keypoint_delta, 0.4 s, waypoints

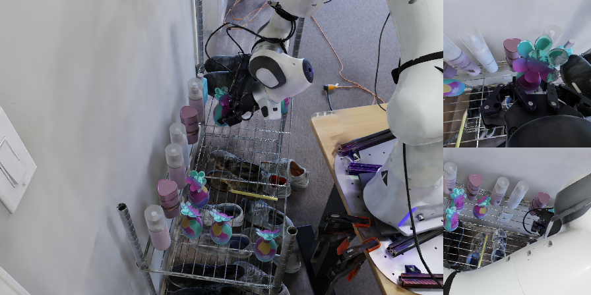R 0 948 929, -68 71 19, 26 -1 96, 62. Camera 856, 0 77 64, 100 1 0

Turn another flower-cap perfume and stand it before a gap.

R482517544512498501474500427
